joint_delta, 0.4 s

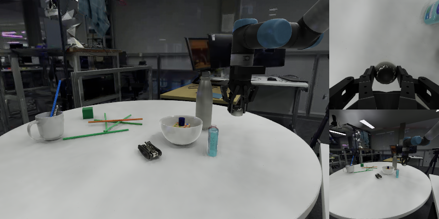R joints -217 -86 124 -128 -90 -167, 427 -158 119, 0 1 -100, 77 64 0, 39. Camera 223 583 304, 57 -78 -25, -81 -59 0

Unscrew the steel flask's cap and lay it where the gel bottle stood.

R467469717312500467461
